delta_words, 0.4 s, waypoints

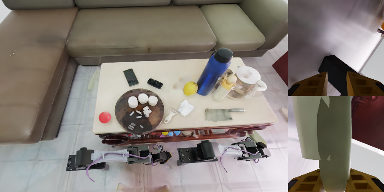R 917 1115 235, 82 32 47, 12 -91 41, 16. L 205 1219 167, 78 61 16, 49 -74 46, 19. Camera 1290, 0 85 53, 100 0 0

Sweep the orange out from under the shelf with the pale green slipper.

R left 15 down 31 near 6 tipnear 3 cw 2 tipleft 4 close 16 L right 0 close 1
